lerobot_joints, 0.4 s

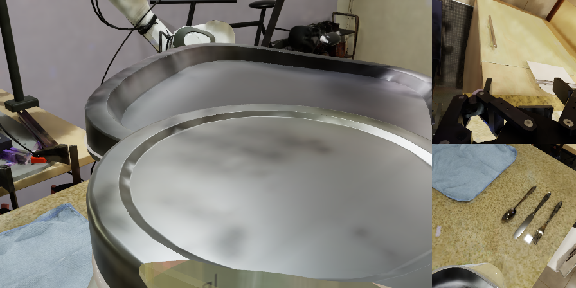R joints 106 66 -45 -94 20 126 133, 312 508 -12, 30 -42 -86, 93 35 15, 88. Camera 1087 -305 530, -62 66 -42, 73 68 0
{"j1.pos": 106.1, "j2.pos": 66.1, "j3.pos": -44.8, "j4.pos": -93.7, "j5.pos": 20.3, "j6.pos": 125.8, "j7.pos": 133.2, "grip.pos": 100}

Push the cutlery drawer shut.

{"done": true}
